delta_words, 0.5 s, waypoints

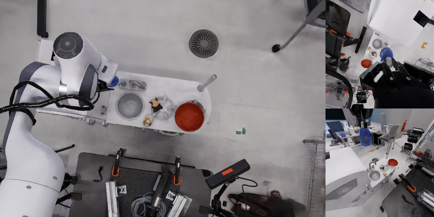R -216 930 211, 1 100 2, -34 -1 94, 25. Camera 1474, 0 100 10, 100 0 0

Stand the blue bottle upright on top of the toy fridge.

R left 161 down 18 away 8 tipnear 1 close 25
